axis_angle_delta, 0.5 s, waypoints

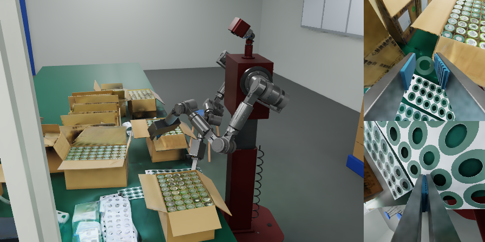R 292 114 16, 26 45 -85, -37 -77 -52, 0. L 486 53 203, 37 -61 -70, -86 -52 1, 29. Camera 527 1774 917, -10 -93 -34, -99 10 0

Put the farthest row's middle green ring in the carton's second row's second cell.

right position: -0.2 -0.1 -0.2; rotation: -0.91 0.41 -0.03 0.6
left position: -3.1 -12.8 0.5; rotation: -0.97 -0.22 -0.13 1.4; gripper: 2.5
